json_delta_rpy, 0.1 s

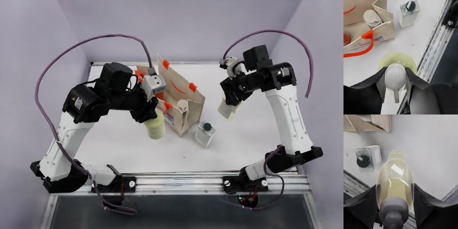R 272 -204 325, 41 31 -86, 65 -76 3, 51. L 173 99 393, 32 -71 -63, -90 -43 3, 29. Camera -168 39 961, 50 0 -87, -1 -100 0

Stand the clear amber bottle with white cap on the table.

{"right": {"position": {"x": -17.0, "y": 13.6, "z": 7.5}, "rotation": {"roll": 1.7, "pitch": -0.6, "yaw": 0.4}, "grip": 0.12}, "left": {"position": {"x": 7.0, "y": 2.1, "z": 12.4}, "rotation": {"roll": -0.7, "pitch": -1.0, "yaw": 3.4}, "grip": 0.00}}
